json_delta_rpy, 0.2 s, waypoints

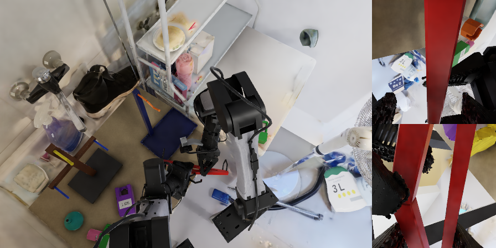R 181 -122 154, -55 63 -56, 51 -28 -81, 41. L 203 -75 169, 12 -72 -68, 46 -57 68, 59. Camera 71 30 987, 32 -23 -92, -58 -81 0

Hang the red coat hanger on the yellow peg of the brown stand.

{"right": {"position": {"x": 0.0, "y": 0.1, "z": 0.1}, "grip": 0.00}, "left": {"position": {"x": 9.0, "y": -0.2, "z": 0.6}, "rotation": {"roll": 0.7, "pitch": -1.4, "yaw": 1.0}, "grip": 0.20}}
